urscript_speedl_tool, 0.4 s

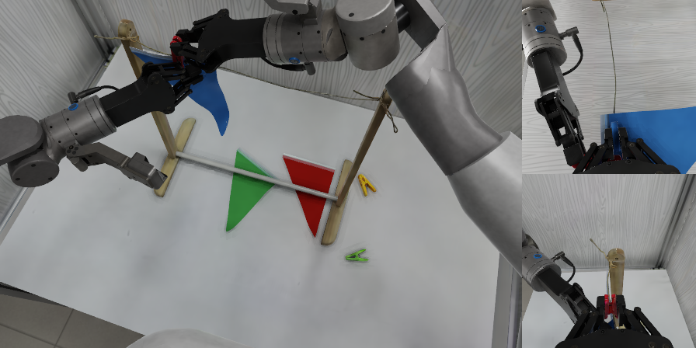R -109 423 380, -89 37 27, 29 0 96, 15. L -95 471 366, 87 -3 49, 5 100 -2, 8. Camera 897, 0 92 40, 100 0 0

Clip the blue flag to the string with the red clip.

speedl(in_tool([0.001, -0.001, 0.000, -0.02, 0.00, 0.00]), a=5) # right
rq_move(121) # right
speedl(in_tool([0.000, 0.000, 0.000, 0.00, 0.00, 0.00]), a=5) # left
rq_move(255) # left
